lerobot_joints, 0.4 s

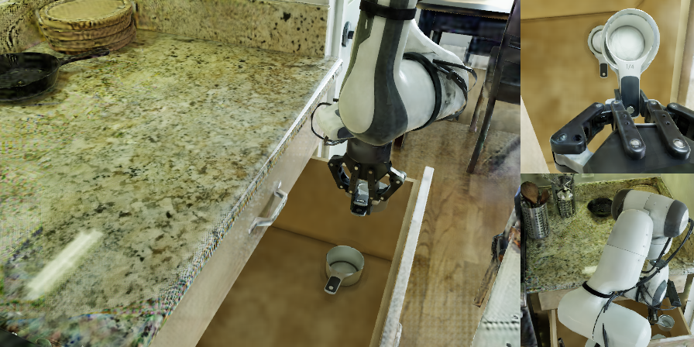R joints -26 43 -2 -140 -3 182 -120, 368 -198 -172, -4 -2 -100, -100 -9 4, 26. Camera 159 443 379, 45 -67 -59, -83 -56 0
{"j1.pos": -25.8, "j2.pos": 42.8, "j3.pos": -1.8, "j4.pos": -140.0, "j5.pos": -2.7, "j6.pos": 181.9, "j7.pos": -120.0, "grip.pos": 30}

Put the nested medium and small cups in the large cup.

{"j1.pos": -32.2, "j2.pos": 66.3, "j3.pos": 2.3, "j4.pos": -120.6, "j5.pos": -6.9, "j6.pos": 185.8, "j7.pos": -121.0, "grip.pos": 0}
